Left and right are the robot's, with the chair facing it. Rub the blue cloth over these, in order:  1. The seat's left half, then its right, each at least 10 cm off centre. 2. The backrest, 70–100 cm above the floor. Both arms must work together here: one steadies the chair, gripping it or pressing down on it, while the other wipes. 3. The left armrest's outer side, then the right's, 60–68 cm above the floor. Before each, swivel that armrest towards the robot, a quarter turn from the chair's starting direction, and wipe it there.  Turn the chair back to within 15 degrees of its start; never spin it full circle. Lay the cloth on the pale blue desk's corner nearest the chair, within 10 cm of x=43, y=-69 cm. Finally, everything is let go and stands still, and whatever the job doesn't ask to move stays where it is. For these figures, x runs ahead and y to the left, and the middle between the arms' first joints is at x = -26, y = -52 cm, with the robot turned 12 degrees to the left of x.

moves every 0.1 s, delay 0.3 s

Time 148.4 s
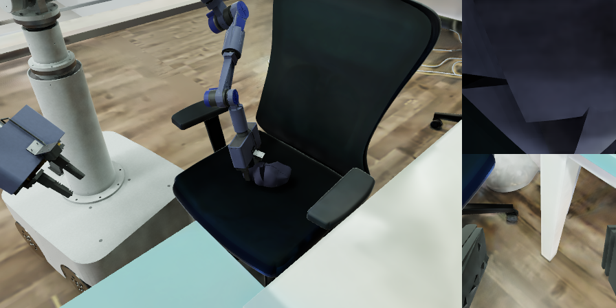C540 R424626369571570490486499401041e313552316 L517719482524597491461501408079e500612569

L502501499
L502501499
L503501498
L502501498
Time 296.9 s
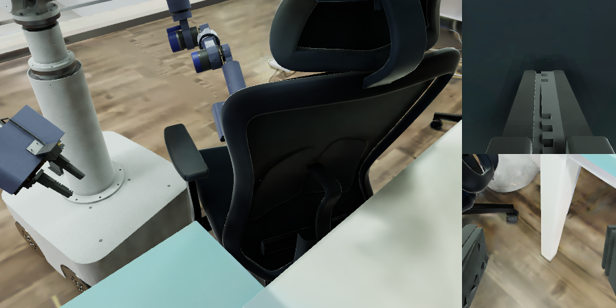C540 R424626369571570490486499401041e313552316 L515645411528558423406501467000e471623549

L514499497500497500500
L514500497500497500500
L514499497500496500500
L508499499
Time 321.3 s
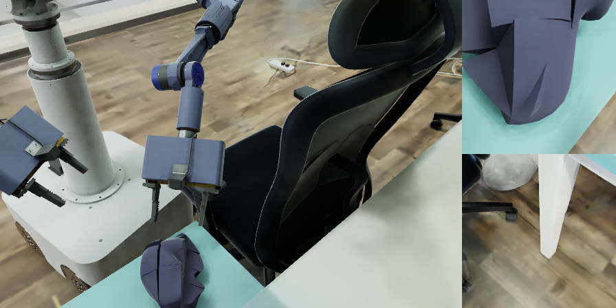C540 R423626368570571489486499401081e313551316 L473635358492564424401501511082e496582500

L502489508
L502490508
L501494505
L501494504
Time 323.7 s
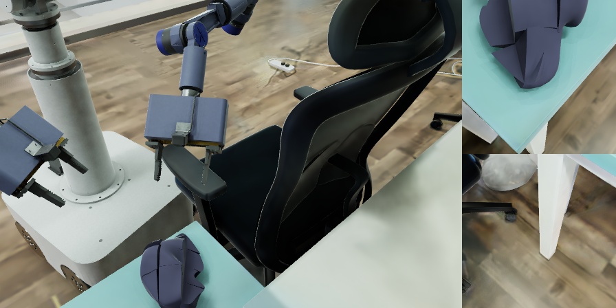C540 R423626368570571489486499401081e315549315 L475620370492564424401501511082e507581509

L501498501
hold
hold
hold
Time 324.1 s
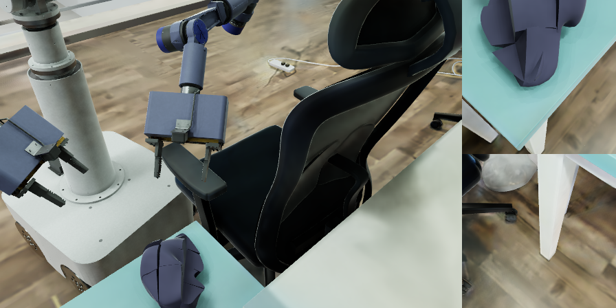C540 R424626368570570489485499401081e316548315 L475619370492564424401501511082e508580509

hold
hold
hold
hold
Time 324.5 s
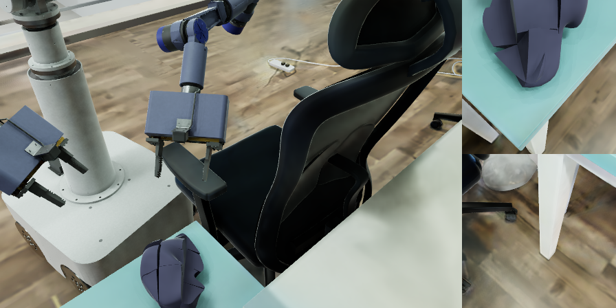C540 R423626368570571489486499401081e316548315 L475619370492564424401501511082e508580509

hold
hold
hold
hold
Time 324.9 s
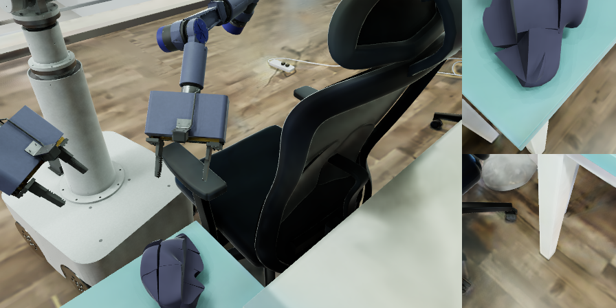C540 R423626368570571489486499401081e316548315 L475619370492564424401501511082e508580509

hold
hold
hold
hold
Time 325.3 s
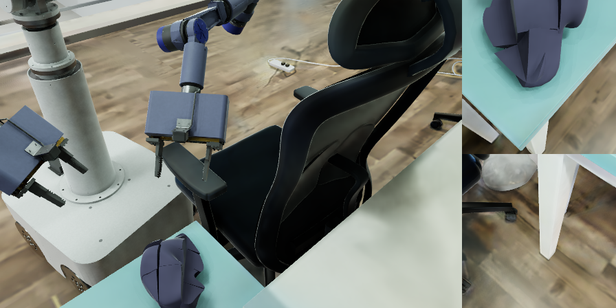C540 R423626368570571489486499401081e316548315 L475619370492564424401501511082e508580509

done
